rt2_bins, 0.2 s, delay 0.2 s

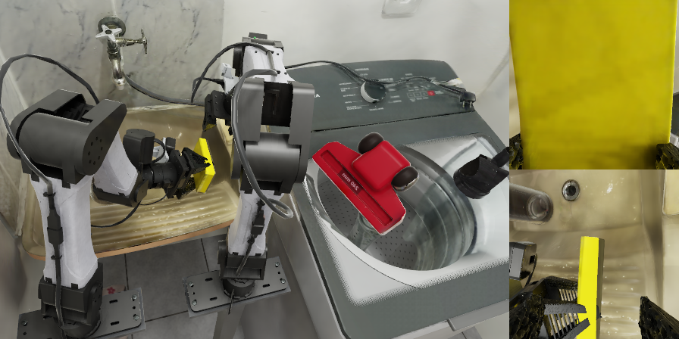R 322 -174 667, 27 29 -92, -5 -95 -32, 64. L 279 -133 565, 21 -91 -37, 6 -37 93, 66. Camera -250 1 1253, 57 -29 -77, -29 -95 14

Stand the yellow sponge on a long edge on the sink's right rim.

0 128 128 128 128 128 128 84 128 128 127 129 128 128 83
